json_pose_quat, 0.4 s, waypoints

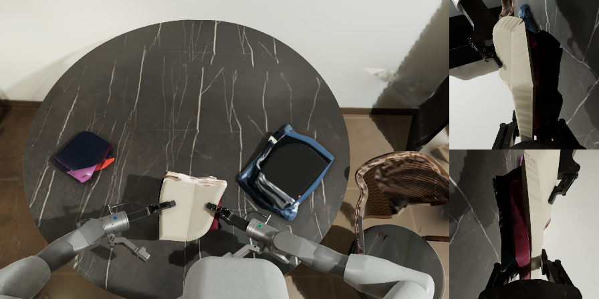R 383 82 150, 46 85 -25, 1 28 96, 35. L 381 213 152, 48 -84 -26, 1 30 -95, 33. Camera 19 34 1240, 47 2 -88, 8 -100 2
{"right": {"position": [0.383, 0.082, 0.150], "rotation": [0.183, 0.146, 0.778, 0.583], "gripper": 0.035}, "left": {"position": [0.381, 0.213, 0.152], "rotation": [0.204, -0.140, 0.781, -0.573], "gripper": 0.033}}

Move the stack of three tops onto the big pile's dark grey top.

{"right": {"position": [0.391, 0.065, 0.156], "rotation": [0.185, 0.155, 0.777, 0.581], "gripper": 0.028}, "left": {"position": [0.391, 0.193, 0.158], "rotation": [0.199, -0.134, 0.779, -0.579], "gripper": 0.027}}
